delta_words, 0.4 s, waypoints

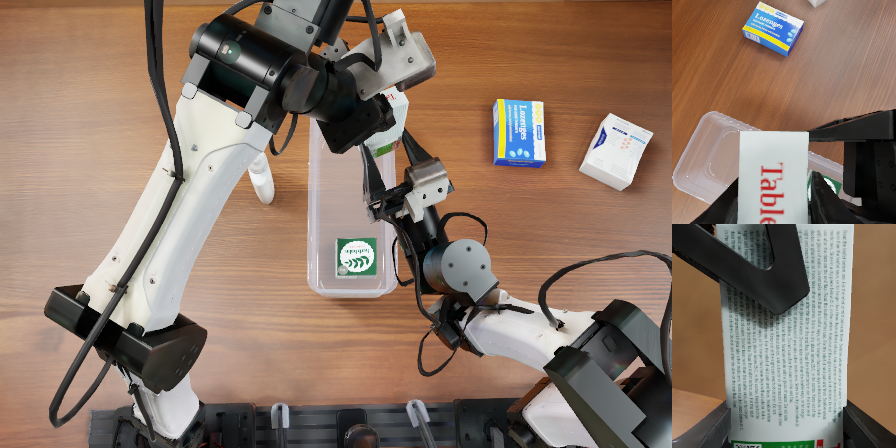R 59 639 311, -36 -24 90, 93 -1 37, 49. L 49 578 318, 56 80 23, 39 -1 -92, 28. Camera 911, 0 95 30, 100 0 0

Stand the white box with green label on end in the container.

R left 1 near 1 ccw 1 close 4 L left 1 down 2 tipaway 0 close 4
